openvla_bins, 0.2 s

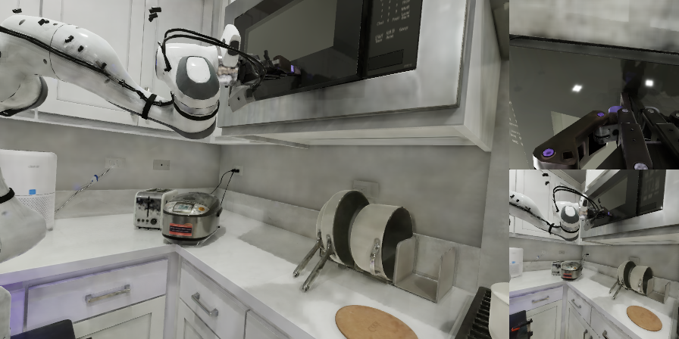R 109 -262 660, 94 -7 32, -33 -6 94, 0. Camera 389, 8 -100 -3

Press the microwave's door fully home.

130 128 129 128 128 128 0
